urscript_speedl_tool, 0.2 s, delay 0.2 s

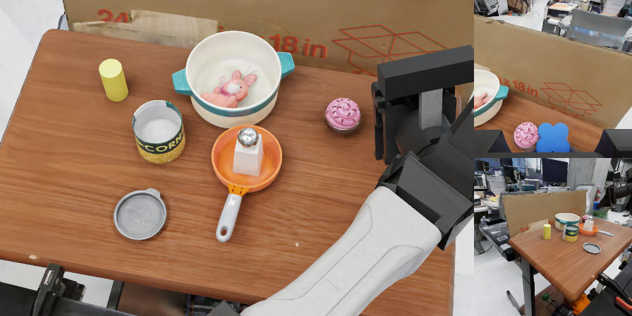R 188 697 419, -13 40 91, 98 -10 18, 33. Camera 798, 0 89 46, 100 0 0

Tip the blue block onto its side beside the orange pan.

speedl(in_tool([-0.080, -0.152, -0.025, 0.16, -0.99, -0.48]), a=5)
rq_move(162)
